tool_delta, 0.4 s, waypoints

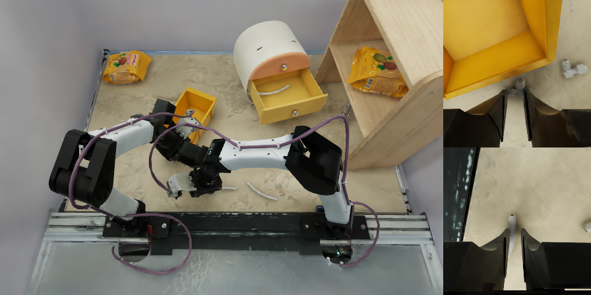R -54 862 288, -30 94 -14, -39 1 92, 17. L -178 862 420, 25 94 23, 67 0 -74, 26. Camera 879, -1 89 46, 100 1 0

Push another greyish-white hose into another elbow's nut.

R504497494502501499483 L502501490500500500474
